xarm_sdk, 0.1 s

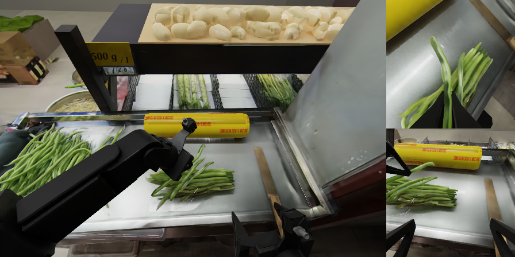R 438 -329 128, 87 14 -48, 16 -99 0, 99. L 573 -183 97, 19 -52 -83, -72 -65 25, 9. Camera 367 -176 523, 61 -5 -79, -4 -100 3
right.set_servo_cartesian([438.3, -329.2, 128.2, -180.0, -61.5, 9.0])
right.set_gripper_position(842)
left.set_servo_cartesian([573.0, -182.5, 96.8, 163.5, -29.7, -39.4])
left.set_gripper_position(78)

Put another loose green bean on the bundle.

right.set_servo_cartesian([438.4, -329.2, 128.1, -180.0, -61.5, 9.0])
right.set_gripper_position(850)
left.set_servo_cartesian([564.6, -193.7, 88.8, 163.6, -29.4, -40.4])
left.set_gripper_position(181)
